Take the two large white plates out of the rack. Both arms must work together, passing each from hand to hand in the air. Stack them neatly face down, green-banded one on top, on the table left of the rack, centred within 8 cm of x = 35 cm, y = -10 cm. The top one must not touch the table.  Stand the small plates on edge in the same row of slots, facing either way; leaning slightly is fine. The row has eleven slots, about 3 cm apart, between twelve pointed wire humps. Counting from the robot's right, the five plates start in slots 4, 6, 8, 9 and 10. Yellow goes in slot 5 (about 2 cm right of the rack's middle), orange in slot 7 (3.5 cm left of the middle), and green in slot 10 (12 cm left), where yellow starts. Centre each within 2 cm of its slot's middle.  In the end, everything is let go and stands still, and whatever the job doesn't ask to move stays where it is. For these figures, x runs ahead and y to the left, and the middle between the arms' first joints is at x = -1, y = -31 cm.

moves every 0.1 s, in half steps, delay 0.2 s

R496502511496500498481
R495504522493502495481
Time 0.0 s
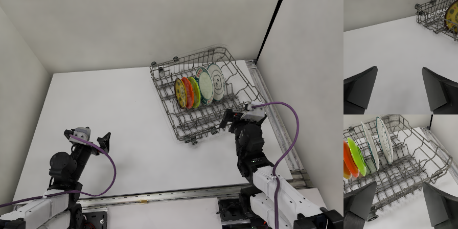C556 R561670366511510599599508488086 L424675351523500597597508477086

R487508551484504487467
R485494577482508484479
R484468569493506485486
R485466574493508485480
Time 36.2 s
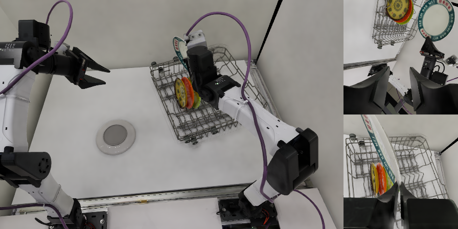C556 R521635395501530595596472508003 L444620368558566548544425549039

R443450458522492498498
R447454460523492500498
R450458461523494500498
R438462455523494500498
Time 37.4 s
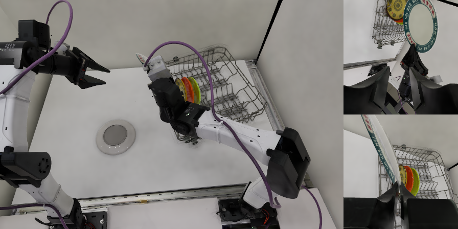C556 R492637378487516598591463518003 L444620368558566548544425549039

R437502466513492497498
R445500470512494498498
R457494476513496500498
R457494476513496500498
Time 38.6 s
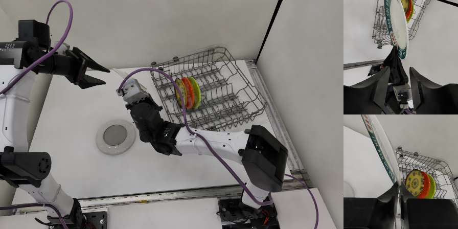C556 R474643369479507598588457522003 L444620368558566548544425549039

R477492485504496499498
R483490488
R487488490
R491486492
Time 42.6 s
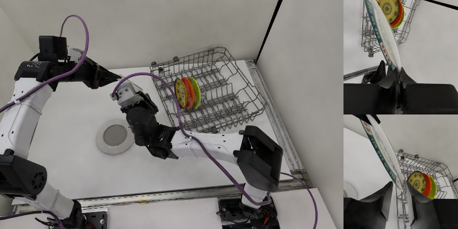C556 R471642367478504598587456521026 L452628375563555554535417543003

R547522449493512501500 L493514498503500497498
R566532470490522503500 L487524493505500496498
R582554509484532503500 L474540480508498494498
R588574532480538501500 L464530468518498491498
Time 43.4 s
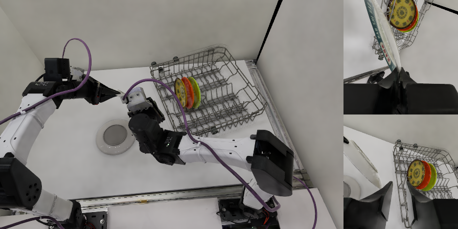C556 R480646363489511599593467514026 L446645370562555556532417546003

R559574538483528495500 L470506478528502487498
R556578537483528495500 L468504480530502489498
R555576540483528498500 L468504480534504488498
R563580549483532501500 L459520469536502487498
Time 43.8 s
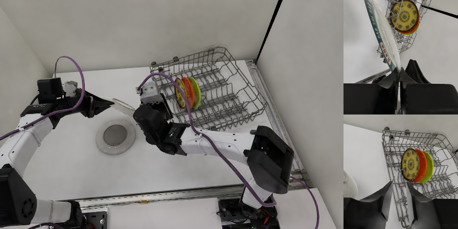C556 R488654369501518598595470505026 L440654367562548561527413542003

R555566540486528499500 L467508475530502489498
R552570535486526499500 L470506478532502489498
R549574535484526500500 L468504477537504488498
R554580541483528501500 L462518469537502485498
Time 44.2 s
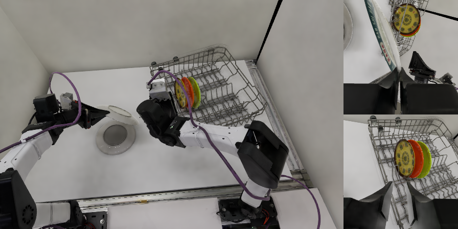C556 R496662376512524596596474494026 L434663363563541567521409536003

R550572537484524500500 L469510474530502489498
R549570529483520498500 L475498482531504490498
R539562523486516499500 L479492486532506492498
R536556522486516499500 L476504483529504492498
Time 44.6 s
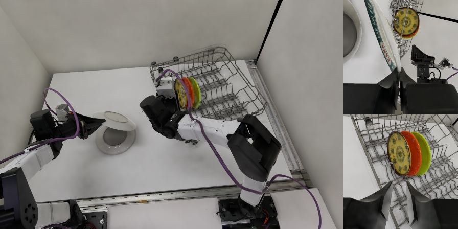C556 R501670381522530593596476485026 L429670358562531572515405527003

R536554522487516497500 L478510482522504492498
R534550516489514496500 L483502485521504494498
R530544512491512495500 L487492490520504496498
R528540509489510493500 L490492490517504496498
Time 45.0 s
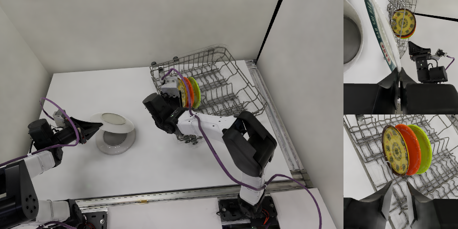C556 R504675385526534590596479481026 L425674356562522575510403520003

R528536509489510493500 L490494490515504496498
R528536509489510493500 L488498489513504497498
R529536510491510492500 L487500487510504497498
R529536507491510492500 L488500489510502497498
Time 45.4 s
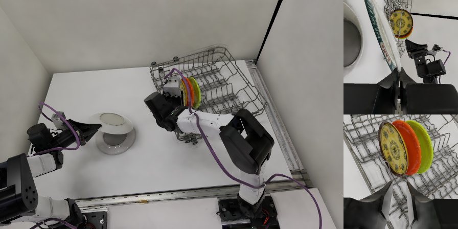C556 R505677386528536589596480479026 L424675356563517576509402515003

R525534505491508492500 L492496491509504498498
R523528502492506491500 L495494494507504499498
R520524499494506492500 L495490494506504501498
R520522499494506492500 L495492494
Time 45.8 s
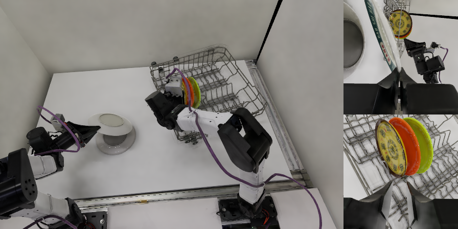C556 R506679387529538588595480477026 L423676355563514576508401512003

R520522499494506492500 L495494494
R520522499494504489500 L496494495
R518520501495504491500 L496494495
R514514499497504493500 L497494497
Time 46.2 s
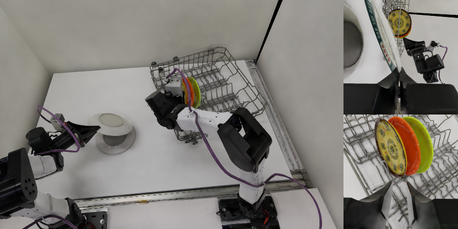C556 R507680387530538587595479476026 L423676355563514576507401512003

R512508498498502494500 L499494498
R506502498 L500496500
R504498499
R504498499
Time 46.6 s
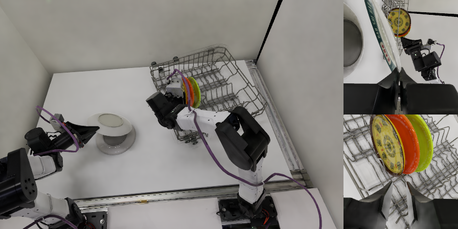C556 R508682387532540586594477476026 L423675354564513576507401511003

R504498499
R504498499
R504498499
hold
hold
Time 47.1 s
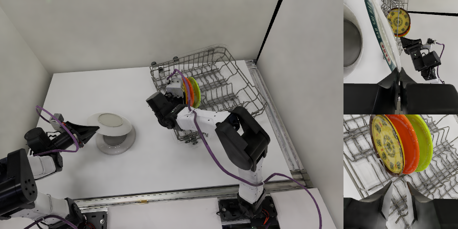C556 R508682387532539586594477476026 L423675354564513576507401511003

hold
hold
R505502506 L503518500
R509506511500502497500 L506536501
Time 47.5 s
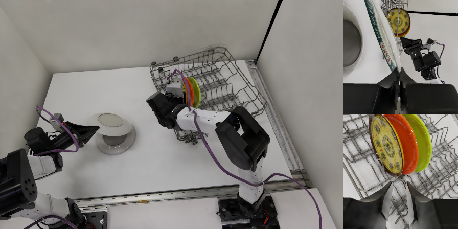C556 R508682387532539586594476475026 L423675354564513576507401511003

R516512526 L507550499
R520518538502502496500 L509560498
R519524549 L507552497
R517528553 L506538498504498502498
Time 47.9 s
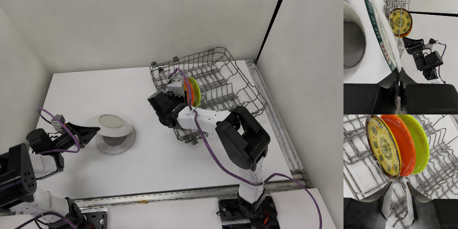C556 R511682389534538586593475474026 L423679354564514575507401512003

R508522545 L504522499507498502498
R499516537 L504516499505498503498
R490510526499494506500 L505506496501498504516
R488510520499494506500 L505500493497498503516
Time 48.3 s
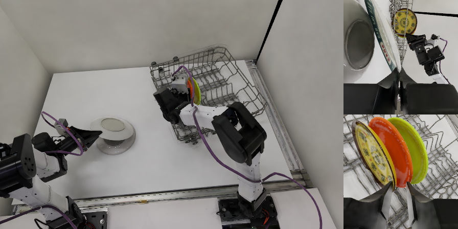C556 R515685396538536585592472471026 L423685354564513576507401511003

R485508517498496504474 L500512487489498509526
R483506517499496506474 L495526481482498512513
R484502515501496504484 L490552475471496518517
R501506507 L487572474464496522509
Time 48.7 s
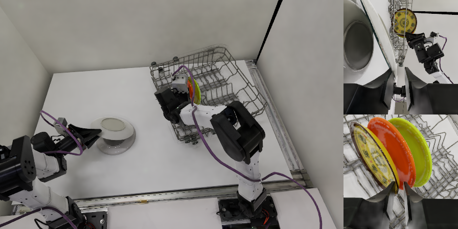C556 R513686397534537586593475474004 L423683353564515575511401510029

R500498503 L483586475459496523508
R497490500 L483594475459496523500
R498470501 L488590476462496520500
R500450500 L490582478465496518500
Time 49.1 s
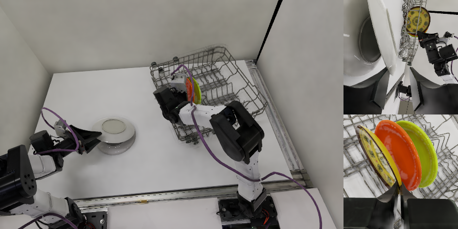C556 R513686398534537586593475474004 L421690351562531573522405522039

R501420502 L493566482473496514500
R503394503504502502497 L496552488478498510500
R503388503508502504497 L498538491484498505500
R504370502516502507497 L494528489487500503500
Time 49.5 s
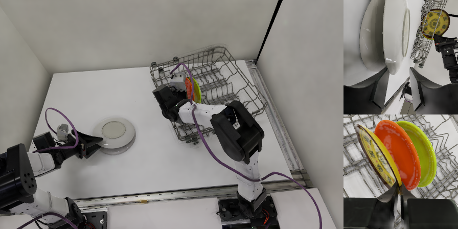C556 R513684397535540585592471475004 L420698349558543569529410532039

R506364501520502509497 L490522485488498502500
R506362501522502511497 L489520480490500500500
R504356502526502513497 L484514474492498499500
R504352502527502514497 L482508471493500498500
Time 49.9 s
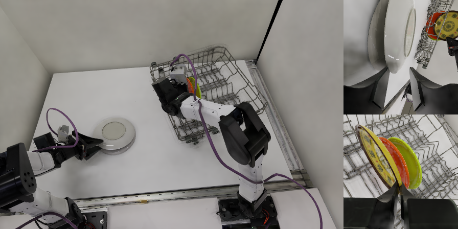C556 R514671397535536586592473474003 L419700348557546568530411534039

R506354501528500513497 L484504467493500498500
R521360504527500514498 L490490469496504498500
R539368507525500515498 L496480473497506497500
R536388510523500515497 L502482480496506495500
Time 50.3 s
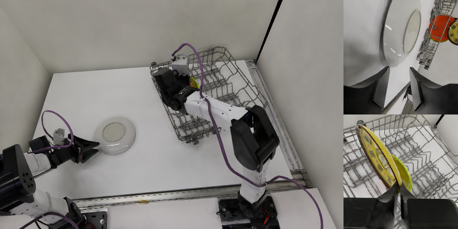C556 R515657397535530589593477471003 L415701345554548569531412537039

R552410517520498515498 L500470477497506497500
R559434519515494516498 L497460474494508499500
R565452520513490516498 L492450471496508501500
R570464520510488515498 L490438472497512505500
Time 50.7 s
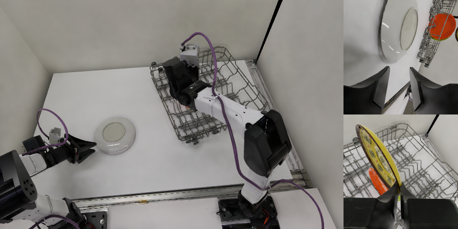C556 R525647399538525589592481466003 L413696343554549569534413535039

R566468521509486514498 L494436464493514508500
R560470523509482514498 L496434460492516509500
R532470518510482512498 L503456462490512503500
R532480518507482512498 L501462463489512506500
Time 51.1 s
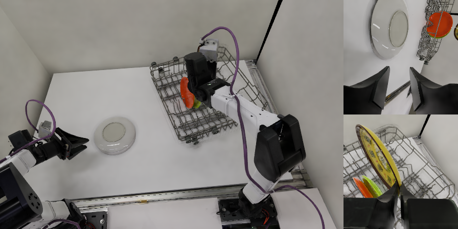C556 R541646402540527588592483464003 L408683343552550569544415529039

R532490520507482512498 L500464462486514509500
R531492519506482511498 L496464467489512509500
R525514518500484510498 L494466474490510510500
R508528517498482507498 L500482472489508506500
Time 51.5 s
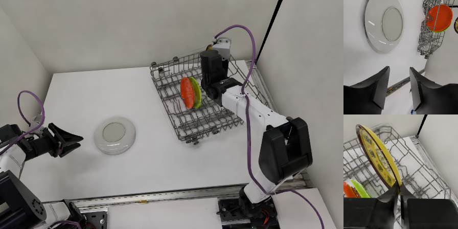C556 R550649404538530587592483466003 L406674341553553567552418525039

R494530515498482507498 L503494475487506503500
R486540514497482505498 L502500477487502500500
R481538515497486505498 L503506482487500497500
R478540518495486504498 L503508485489500496500
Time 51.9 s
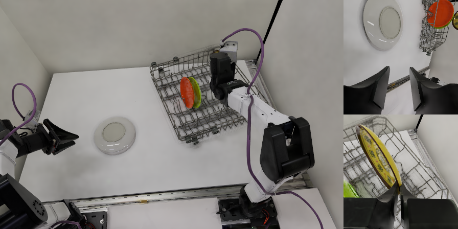C556 R555654404537535586593481468003 L406671339552555565556420523039

R475540517495488504498 L501508489490500498500
R477534516498488504498 L501508492490498498500
R480524514501490504498 L499508493492498496500
R480518514502490506498 L499508493493498498500
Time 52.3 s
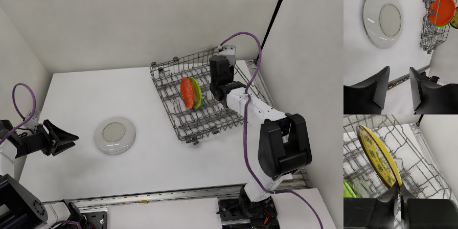C556 R555662405536539585593478471003 L406671338553556563556421524039

R480514514502490506498 L501506494495498497500
R479514515502490506498 L500504497
R480516514502490506498 L502504499
R480516514502490506498
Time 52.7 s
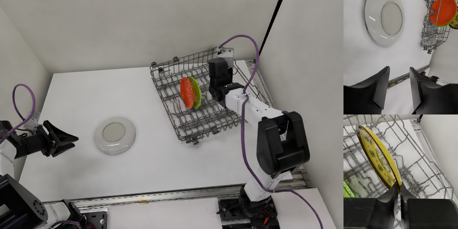C556 R555664405536541584593476472003 L406671337553558563556421526039

R480512514503490507498
R480504514503490507498
R480500514506490508498
R482498512506490508498
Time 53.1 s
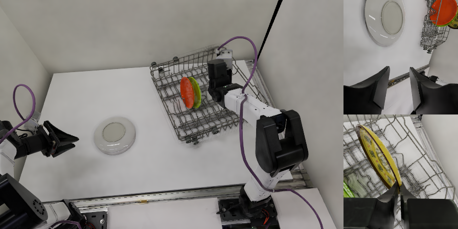C556 R554667405536542583593475473003 L406671337553558562555421526039

R482498512506490508498
R482498512506492508498
R483498511505492506498
R489498509504494505498
